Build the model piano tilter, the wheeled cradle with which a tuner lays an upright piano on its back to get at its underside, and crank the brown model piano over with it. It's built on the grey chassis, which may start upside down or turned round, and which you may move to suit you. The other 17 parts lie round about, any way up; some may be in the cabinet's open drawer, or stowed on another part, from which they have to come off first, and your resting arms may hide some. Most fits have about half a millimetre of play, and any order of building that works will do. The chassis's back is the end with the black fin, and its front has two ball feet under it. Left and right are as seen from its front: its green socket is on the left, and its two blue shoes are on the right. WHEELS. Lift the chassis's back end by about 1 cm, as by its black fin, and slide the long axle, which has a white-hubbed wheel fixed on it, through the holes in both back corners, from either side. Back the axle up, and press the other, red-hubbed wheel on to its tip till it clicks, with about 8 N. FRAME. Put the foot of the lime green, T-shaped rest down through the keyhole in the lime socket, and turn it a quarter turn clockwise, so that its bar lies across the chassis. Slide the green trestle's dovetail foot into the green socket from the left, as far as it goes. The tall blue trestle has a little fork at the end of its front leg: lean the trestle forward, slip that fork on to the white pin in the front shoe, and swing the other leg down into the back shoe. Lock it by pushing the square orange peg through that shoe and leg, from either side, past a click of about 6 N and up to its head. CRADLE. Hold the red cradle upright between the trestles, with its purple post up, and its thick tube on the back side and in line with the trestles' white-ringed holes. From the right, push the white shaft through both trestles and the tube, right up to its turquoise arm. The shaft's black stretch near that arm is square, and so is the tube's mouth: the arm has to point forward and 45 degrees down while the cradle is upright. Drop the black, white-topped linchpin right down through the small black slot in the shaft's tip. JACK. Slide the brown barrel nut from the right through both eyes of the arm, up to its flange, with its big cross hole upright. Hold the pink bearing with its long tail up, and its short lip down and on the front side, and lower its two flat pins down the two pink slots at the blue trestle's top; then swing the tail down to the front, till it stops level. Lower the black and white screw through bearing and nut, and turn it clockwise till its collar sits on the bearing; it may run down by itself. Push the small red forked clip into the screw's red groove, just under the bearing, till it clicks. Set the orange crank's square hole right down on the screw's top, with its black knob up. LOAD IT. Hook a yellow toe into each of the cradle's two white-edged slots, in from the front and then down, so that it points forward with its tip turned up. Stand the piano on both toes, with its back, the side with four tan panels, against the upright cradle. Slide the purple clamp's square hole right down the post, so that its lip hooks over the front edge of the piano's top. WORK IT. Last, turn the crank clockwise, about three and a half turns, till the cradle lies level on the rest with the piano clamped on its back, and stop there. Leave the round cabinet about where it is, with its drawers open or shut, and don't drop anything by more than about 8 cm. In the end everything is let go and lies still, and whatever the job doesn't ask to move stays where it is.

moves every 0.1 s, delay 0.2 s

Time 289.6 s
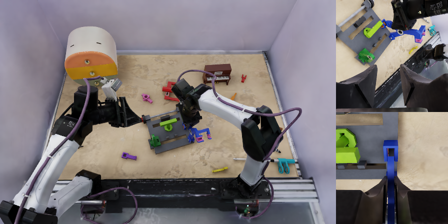C561 R519722356494598518596500529010 L473679347575547547565434463038

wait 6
R501502501496500498491
R501503503493500497491
R501505504490500496491
R499507505487500496491
R500507504485500496491
R500507503484500496491
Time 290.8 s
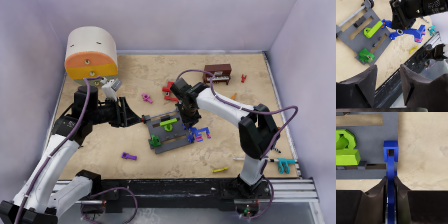C561 R519723357497599514596499529010 L473679347575547547565434463038

R500508502484500497491
R500508501484499497491
R501509500484499497491
R500509501484500497491
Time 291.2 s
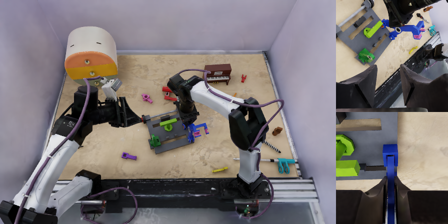C561 R519724358502600504596497528010 L473679347575547547565434463038

R501510500484500497491
R501512501483500497491
R501513501483500497491
R501515502484500497491
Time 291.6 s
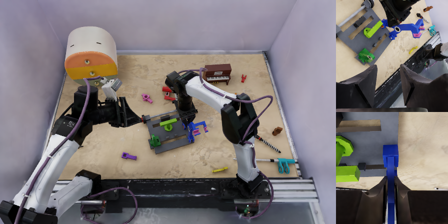C561 R518725359506600492596497529010 L473679347575547547565434463038

R501516502484500498491
R500500500500500500491
R500500500500500500491
hold
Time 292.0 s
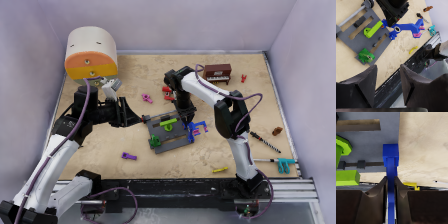C561 R518725359510597480596497529010 L473679347575547547565434463038

R500502503
R500502503
R500502503
R500501502506500502491
R500501501512500504491
R500500499517500506491
R500501500520500507491
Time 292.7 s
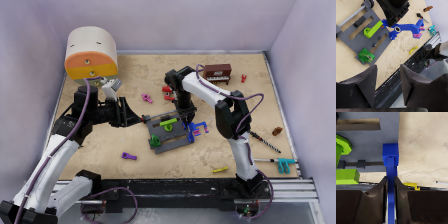C561 R519724358506599484596498529010 L473679347575547547565434463038

R498499504521500507491
R499500504520500507491
R498500504519500506491
R499500504518500505491
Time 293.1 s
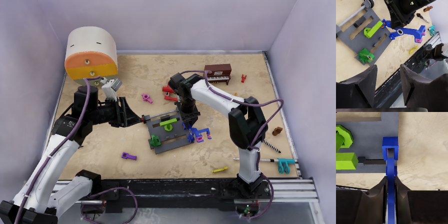C561 R520723356500600500596500529010 L473679347575547547565434463038

R498502505514500503491
R498504507509501501491
R497506509505501500491
R497506509504501500491
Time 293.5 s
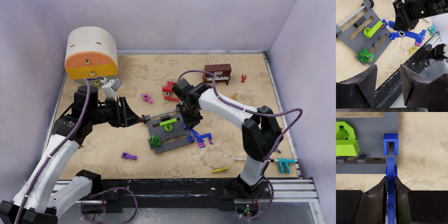C561 R520721354495599515595501530010 L473679347575547547565434463038

R497506509503501500491
R497506509503501500491
R497506509503501500491
R497506509503501500491
R498507509500501499491
R499508509496500498491
R499508509492500497491
R499508508489500496491
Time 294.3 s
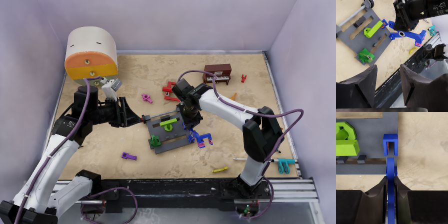C561 R520721354495599515596500529010 L473679347575547547565434463038

R499508506487500497491
R500506504486500497491
R501505503486500498491
R501505502485500498491
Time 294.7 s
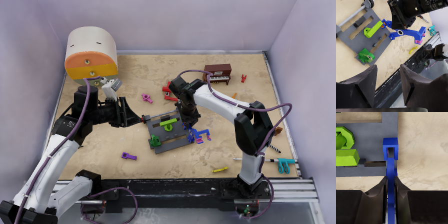C561 R519723356500600508596498528010 L473679347575547547565434463038

R501505502485499498491
R501505502484499498491
R501505502484499498491
R501505502484500498491
